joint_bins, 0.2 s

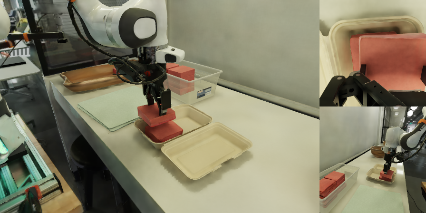R joints -93 28 60 -140 -50 147 21, 414 -215 79, 0 -2 -100, 23 97 -2, 78. Camera 25 -689 409, 58 68 -45, 75 -66 -5

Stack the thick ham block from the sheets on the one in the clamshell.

127 129 127 129 127 127 123 109
